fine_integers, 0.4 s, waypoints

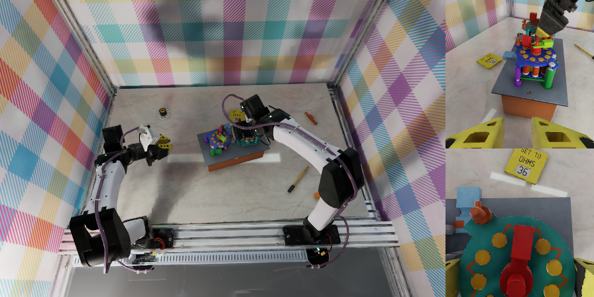R 373 -88 167, 52 14 -85, 26 -96 0, 84. L 288 209 212, 44 -84 -31, -88 -47 1, 20. Camera -162 21 959, 49 -1 -87, -2 -100 -1
37269,-8817,16708,-29242,-3940,-8469,8361,28756,20929,21172,18362,-11003,13304,1975

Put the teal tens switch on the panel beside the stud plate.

37465,-9021,15508,-29216,-3928,-8423,4222,28788,20937,21150,18367,-11000,13343,1920
